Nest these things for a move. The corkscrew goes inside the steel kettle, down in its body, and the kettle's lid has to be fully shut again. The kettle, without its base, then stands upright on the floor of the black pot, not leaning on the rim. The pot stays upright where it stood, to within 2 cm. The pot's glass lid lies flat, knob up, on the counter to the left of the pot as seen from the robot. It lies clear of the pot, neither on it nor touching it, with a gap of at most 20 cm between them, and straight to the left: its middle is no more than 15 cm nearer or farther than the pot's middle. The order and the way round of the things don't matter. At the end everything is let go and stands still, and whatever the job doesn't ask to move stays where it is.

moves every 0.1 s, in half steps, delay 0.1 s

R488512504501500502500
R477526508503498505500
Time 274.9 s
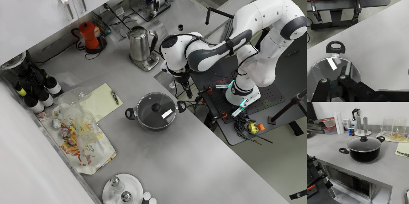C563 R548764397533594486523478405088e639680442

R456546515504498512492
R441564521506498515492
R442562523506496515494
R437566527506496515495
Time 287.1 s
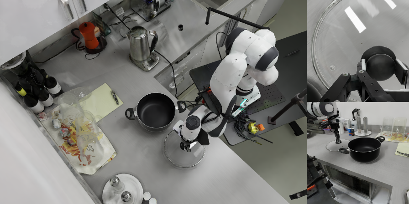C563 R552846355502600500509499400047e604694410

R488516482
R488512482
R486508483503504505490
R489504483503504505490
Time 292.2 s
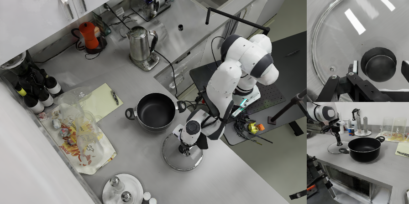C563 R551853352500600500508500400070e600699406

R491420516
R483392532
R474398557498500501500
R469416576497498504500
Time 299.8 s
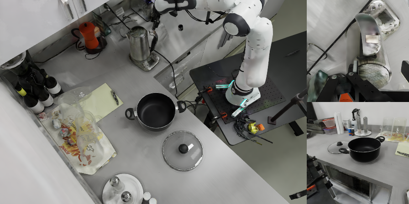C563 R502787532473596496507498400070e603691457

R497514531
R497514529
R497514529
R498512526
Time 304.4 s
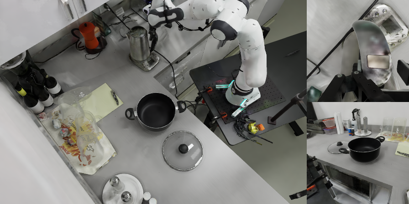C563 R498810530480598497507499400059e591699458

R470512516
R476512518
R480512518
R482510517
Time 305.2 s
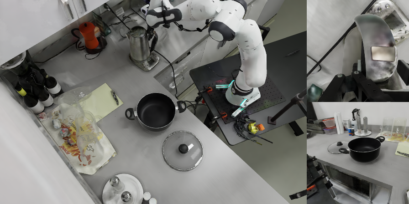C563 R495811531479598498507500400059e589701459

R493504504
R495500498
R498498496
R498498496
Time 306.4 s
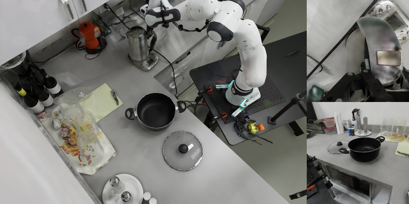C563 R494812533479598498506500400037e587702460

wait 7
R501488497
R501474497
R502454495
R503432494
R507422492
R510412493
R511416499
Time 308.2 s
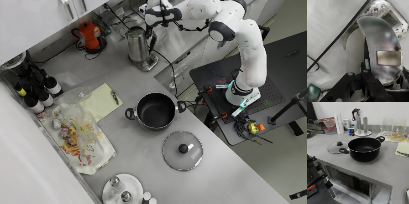C563 R493808530481598497506498400037e589701458

R512440514
R510444510
R507456505
R504476498
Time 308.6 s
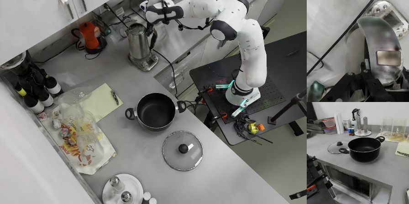C563 R494802532480598498506500400037e591699458

R502496495
R500512496
R499516498
R498512501
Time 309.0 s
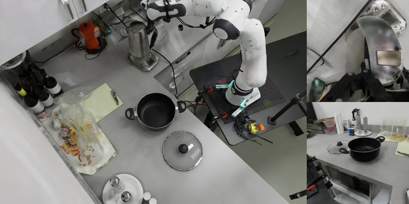C563 R495799531479598498506499400037e593697458

R495506507
R491502509
R491500509
R491500509
R495496491503504501490
R499492469503508501490
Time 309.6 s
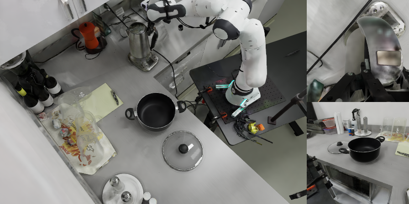C563 R495800530480598498506499400037e593697457

R506486440503512501490
R514480413501516502490
R524474398499518503490
R531470390496518502490
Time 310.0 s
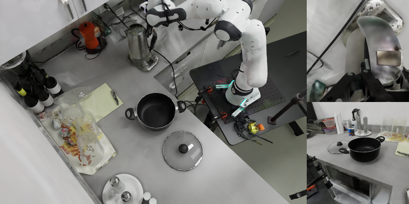C563 R494800524481598501499501400037e594695454

R538466390496518502490
R541466391497518504490
R538474418497514504490
R536474419497514504490
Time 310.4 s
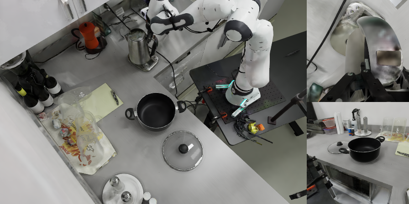C563 R495797510481598503490501401037e602690449

R535476417497516504490
R535474408499518503490
R529476423500514504490
R528474417498512505490
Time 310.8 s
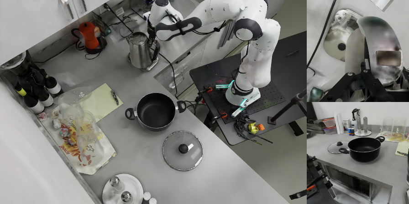C563 R498794499482598505481501402037e609686447

R528472414498514505490
R531470406497516504490
R526474422497512504490
R526474418497512504490
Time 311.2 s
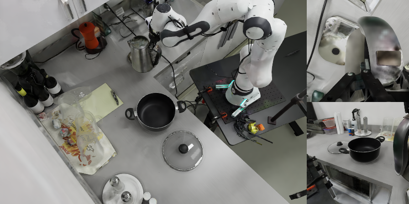C563 R500792487482598506473501404037e616684446

R527474415499514503490
R529472407499516503490
R528476421499510503490
R530474418498510501490
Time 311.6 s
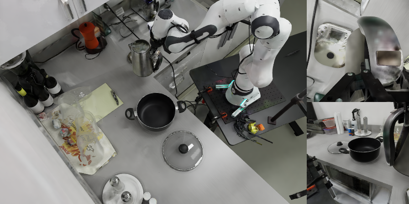C563 R502790476481598508465501406037e621682445

R532474417498514501490
R535472410500516500490
R532476426499512498490
R533476423499512498490
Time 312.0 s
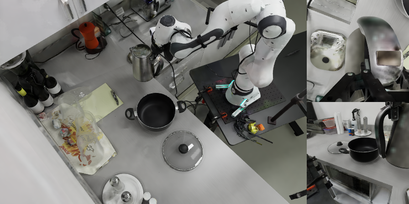C563 R503787464480598509457500410037e626681445

R534478420499514498490
R536478412501516497490
R533482430501510497490
R533484427501510497490
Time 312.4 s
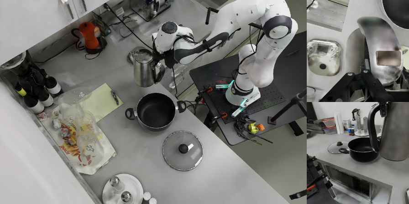C563 R505785452481598510450499414037e630681444

R534484425503514496490
R537486416503516496490
R534486432503512496490
R533488430503512496490
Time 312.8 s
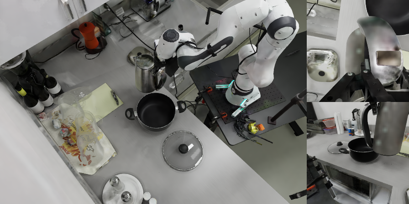C563 R507784440482598510443498418037e631681443

R534488429503514496490
R535490422504516495490
R532490437504512495490
R530490434505512497490
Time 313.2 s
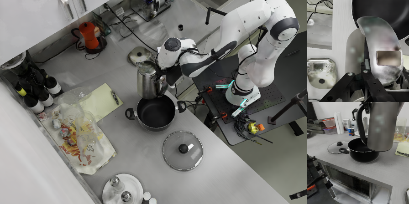C563 R510784428483598511437498423037e632681441

R529488432505514497490
R529488423505516497490
R525488441504512495490
R522486436504512495490
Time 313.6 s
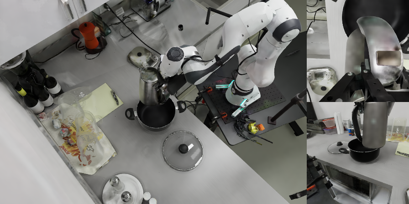C563 R513784416483598512431497428037e632680439

R520486432506514494490
R520486423506516494490
R516490437506512494490
R512516443506510494490
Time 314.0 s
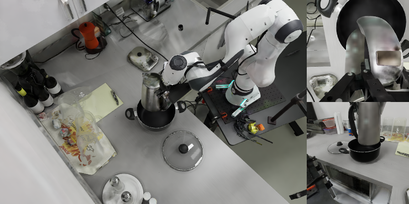C563 R516783405484598513425497434037e632681438

R511538453506510494490
R508562473505508493490
R503576485506504494490
R496584497505500497490
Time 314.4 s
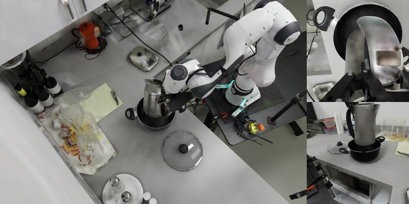C563 R518788398486598514422498438037e628681435

R496588502
R501588506
R505584509
R506560511
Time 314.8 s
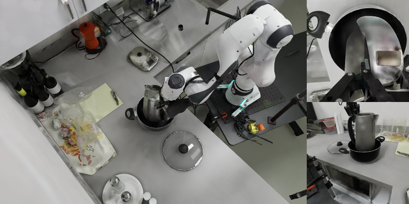C563 R517801396487598515421498439037e621682432

R504552512
R504544512
R504542512
R507536512
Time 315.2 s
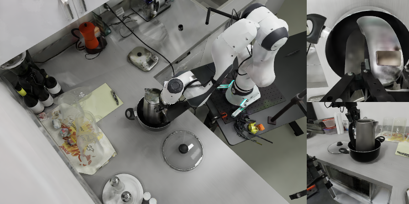C563 R516809396487598515421499439037e617684431

R508534511
R509528513
R509526513
R509522513
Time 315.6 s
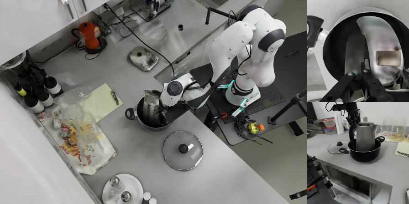C563 R516813396487598515421499439037e614685430

R509522513
R509522513
R509520513
R509514513
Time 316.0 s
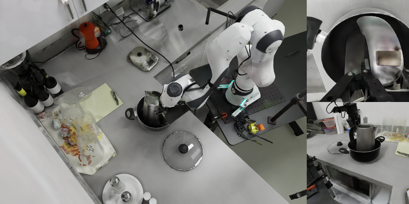C563 R516816396487598515421499439037e612685429

R509510513
R511510512
R511510512
R511510512
R511510512
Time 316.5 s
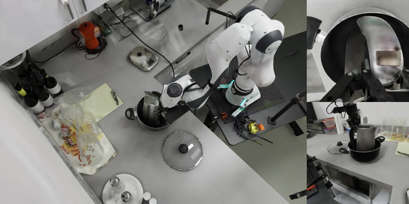C563 R516816396486598515421499438037e612685429

R510508510
R509508509
R509508509
R509512509
R509518509
R510520506
R510524506
R509528504
R500500500500500500490
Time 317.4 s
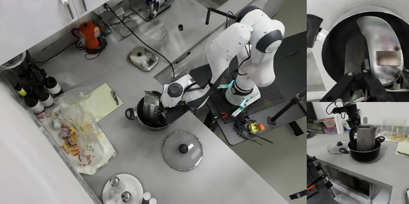C563 R516817397486598516422499438037e612685429

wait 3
R500500500500500500522
R500500500500500500522
R500500500500500500522
R502502499500500500515
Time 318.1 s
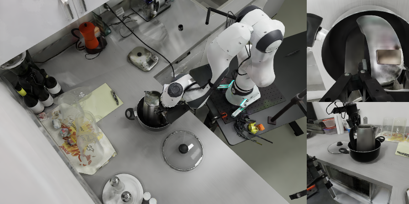C563 R516816397485598516422498437048e612685429

R504506495499500498505
R506510494
R506510494
R504508495
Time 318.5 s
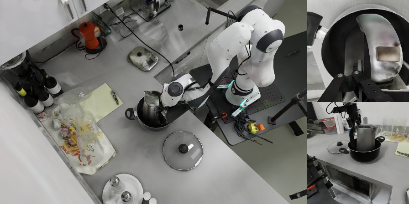C563 R516816398485598516422498438058e613685430

R503506494
R502506495
R501504493
R499504494
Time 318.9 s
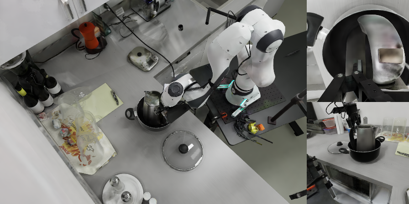C563 R516816398485598516422499437058e613685429

R502492492503500501500
R505482488505500504500
R507468487507502505500
R509454488511502508500
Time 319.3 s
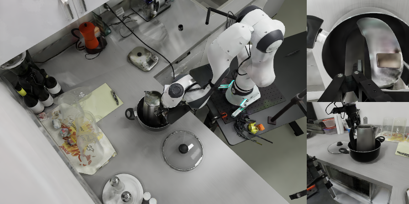C563 R517816396485598516422498437058e613685429

R511440494516502509500
R512430498519502510500
R513424500521502509500
R513424500522502511500
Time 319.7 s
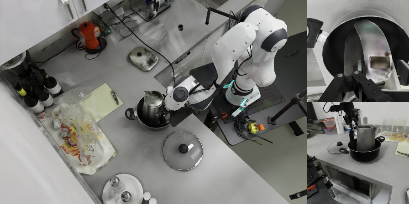C563 R518811392481596520422498437058e616684429

R514432497519502510460
R515442494519502510460
R512456501515502508460
R505468509512502505460
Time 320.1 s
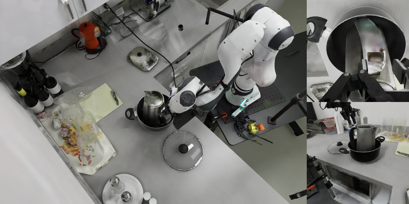C563 R521804389477594526423499437040e621683430

R499476514509502504465
R496482518508502502475
R496482518508502502485
R496482518508502502494
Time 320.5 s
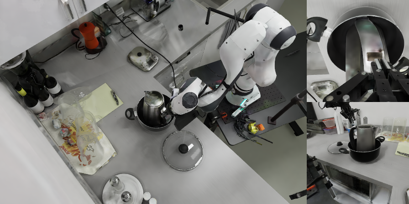C563 R522802389476593527423498436006e622682430

R497484515507502501500
R498488508
R499492503
hold
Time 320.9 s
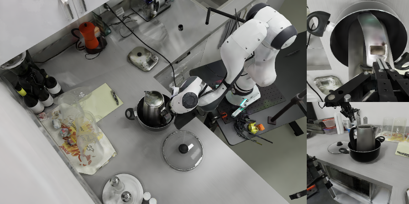C563 R521800391476592530422500437000e623682430

hold
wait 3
R503508496
R505512493
R505514493
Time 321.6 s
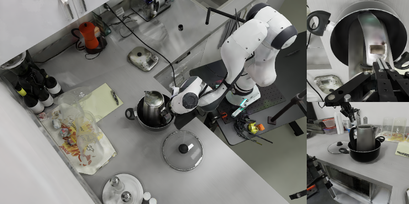C563 R521800391476592531422501437000e623682430

R507518492
R509522491
R508522493
R508526493
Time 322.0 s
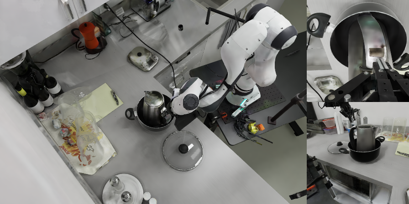C563 R522801390476592531422501437000e623682430

R506528494
R504528495
R503528496
R501528497
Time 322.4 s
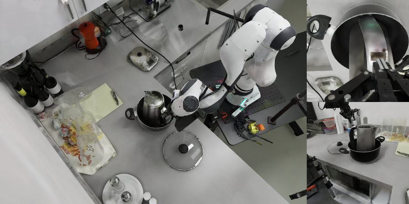C563 R523803390476592532422501438000e622683429

R498530496
R498530496
R497530495
R495530496495498503500
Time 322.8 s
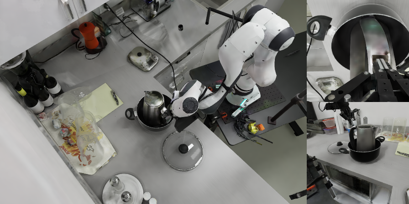C563 R523805390477591533422503438000e621683429

R496530497495498503500
R496526497494498501500
R496524497494498501500
R496522497494498501500
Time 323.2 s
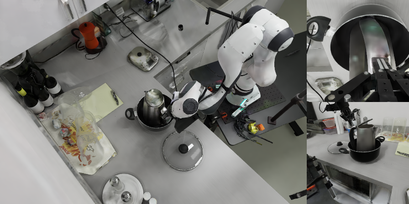C563 R523806390476591533422502438000e620683428

R496522497494498501500
R500500500500500500500
hold
hold
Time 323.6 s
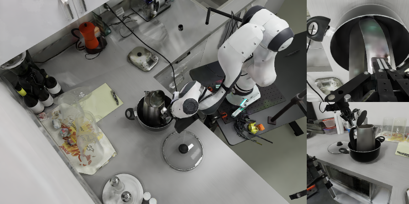C563 R522806390476591533422502438000e620683428

hold
hold
hold
R509484491
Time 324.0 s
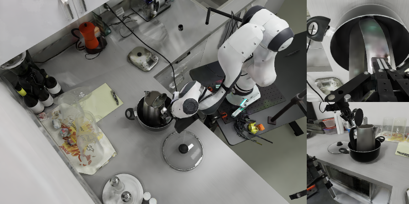C563 R522806390476591533422502438000e620683428

R518468479
R521428472
R523392467496502497500
R503362485493504495500
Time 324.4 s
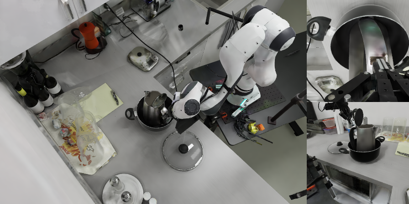C563 R523802388475591534422502438000e622683429

R485346506491504491500
R458352532487504489522
R439366547486502487522
R428408555486502487540
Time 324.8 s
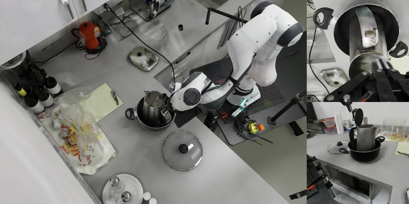C563 R521784388477592532419501441004e628681432

R424444553489500488540
R424472548491500487540
R443490529493498488539
R439504526492498489536
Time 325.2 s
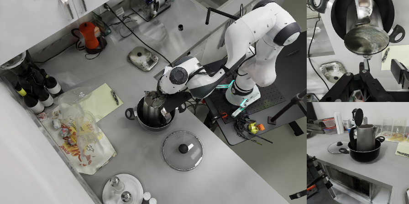C563 R509770399481594527418499443045e627681434

R433512527492498489527
R423516535490500490517
R435512526491498491508
R434526525491498491500
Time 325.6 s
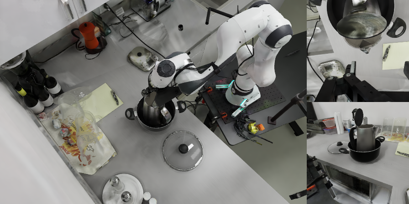C563 R501772405484595526416501445077e621683433

R433538523489498492500
R427550526487498493500
R437544518488498495500
R435552519489498497500
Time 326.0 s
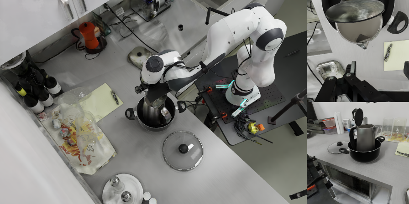C563 R494777411488596524415503447076e613685432

R436558516489496497500
R433566518486496496500
R441554514487496498500
R441556516487498498500
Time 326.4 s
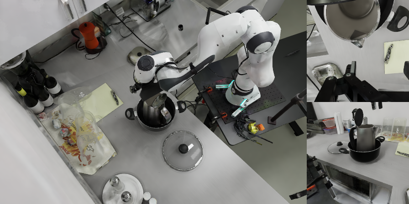C563 R487785416490597521415503448076e606688431

R439560517487498498500
R435568519487498498500
R442556515490498499500
R441560516490498499500
